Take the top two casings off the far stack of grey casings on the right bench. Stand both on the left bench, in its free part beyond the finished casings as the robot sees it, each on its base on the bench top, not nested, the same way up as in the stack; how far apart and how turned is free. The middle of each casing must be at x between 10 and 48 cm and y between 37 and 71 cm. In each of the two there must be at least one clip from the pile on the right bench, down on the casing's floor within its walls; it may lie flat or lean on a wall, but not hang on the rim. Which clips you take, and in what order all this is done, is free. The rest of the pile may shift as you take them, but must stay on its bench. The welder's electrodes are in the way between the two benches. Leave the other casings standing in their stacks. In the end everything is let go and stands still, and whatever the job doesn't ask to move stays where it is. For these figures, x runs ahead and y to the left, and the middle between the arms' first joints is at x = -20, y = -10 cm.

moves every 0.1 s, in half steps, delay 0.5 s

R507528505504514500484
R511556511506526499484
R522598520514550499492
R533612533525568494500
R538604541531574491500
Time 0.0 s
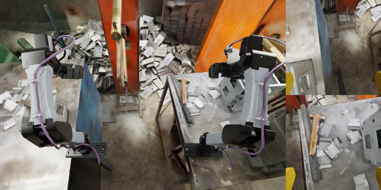C559 R595649370500587549600500500093 L417652369500589545600501499093

R545584552537576488500
R544558556539570486500
R541548550539566486500
R537568549538574482500
R537600547538584480500
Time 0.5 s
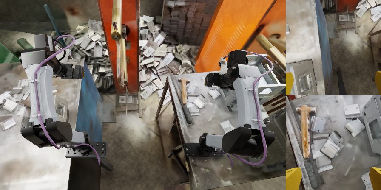C559 R596671369509589544598500481078 L417652369500589545600501499093

R539622547534588477500
R545618548538590474500
R553574551540570478500
R557542549538548482500
R548504536533530487500
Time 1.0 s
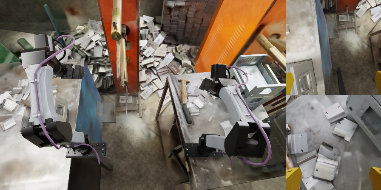C559 R600695375535582545582496443078 L417652369500589545600501499093

R534488523523520490500
R525486508513514491500
R520492498507512491500
R520494494503510492500
R517496492503510492500
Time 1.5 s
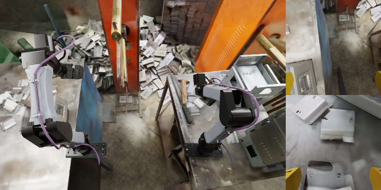C559 R605716381555575536559495419078 L417652369500589545600501499093

R515498492501508494500
R511500493499506494500
R506502495
R502502496
hold
